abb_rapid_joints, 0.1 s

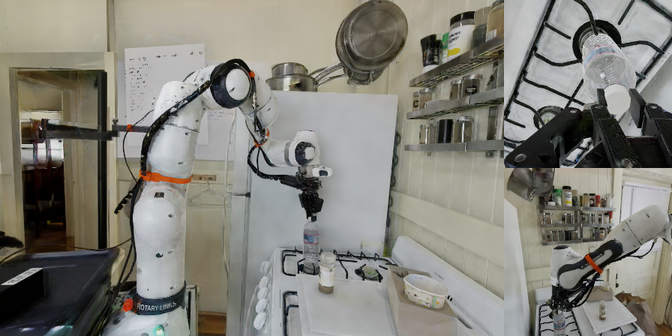R joints 4 8 26 -119 -8 134 24, 536 283 190, 15 2 -99, -16 99 0, 27. Camera 76 -618 456, 22 97 -8, 97 -22 5
MoveAbsJ [3.5,7.9,25.7,-118.8,-8.4,134.3,23.8], vmax, fine, tool0;
g_MoveTo 26.7;

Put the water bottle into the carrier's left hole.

MoveAbsJ [3.4,4.6,25.7,-114.9,-5.8,127.2,24.9], vmax, fine, tool0;
g_MoveTo 0.0;
